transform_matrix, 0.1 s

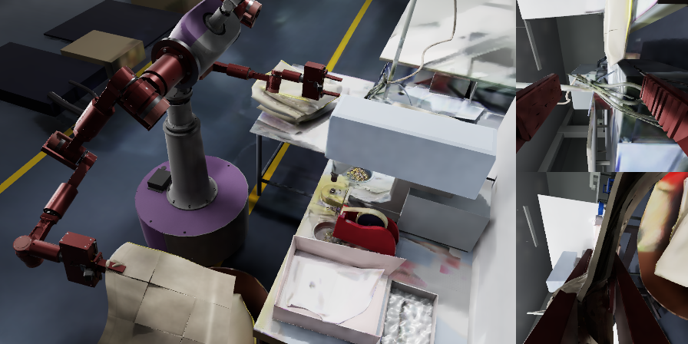R 235 -750 68, 99 14 -9, -7 -14 -99, 9. L 575 400 69, 100 -7 0, 0 0 -100, 69. Base. Camera 827 -1214 1058, -27 68 -69, 93 37 0
right matrix: 0.149 -0.072 0.986 0.235 -0.980 -0.142 0.137 -0.750 0.130 -0.987 -0.092 0.068; gripper: 0.009
left matrix: -0.070 -0.002 0.998 0.575 -0.998 0.001 -0.070 0.400 -0.001 -1.000 -0.002 0.069; gripper: 0.069
base: 0.000 0.000 0.000

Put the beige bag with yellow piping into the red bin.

right matrix: 0.148 -0.073 0.986 0.235 -0.980 -0.142 0.137 -0.750 0.130 -0.987 -0.092 0.068; gripper: 0.000
left matrix: -0.071 -0.003 0.997 0.575 -0.997 0.000 -0.071 0.399 0.000 -1.000 -0.003 0.069; gripper: 0.070
base: 0.009 -0.001 0.000
